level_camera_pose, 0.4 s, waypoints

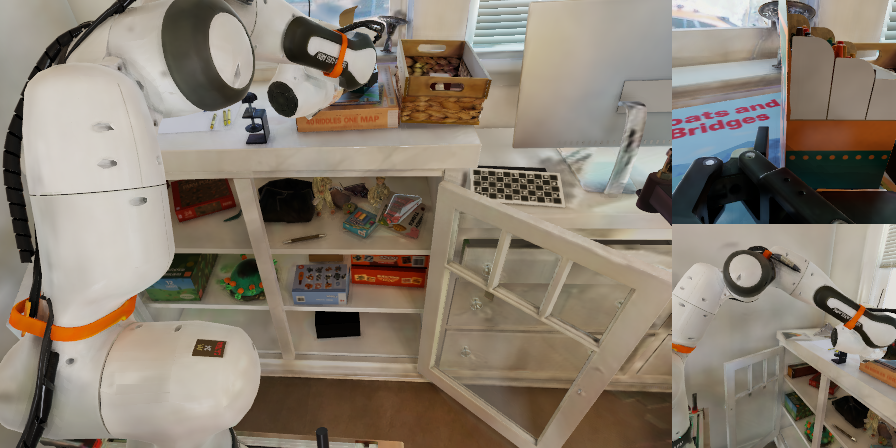R 34 358 1020, 45 17 88, 89 0 -46, 76. Camera 853, -4 64 76, 100 7 0
R509590505545517588589500454076

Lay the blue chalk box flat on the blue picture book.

R494589468549534581585501448076
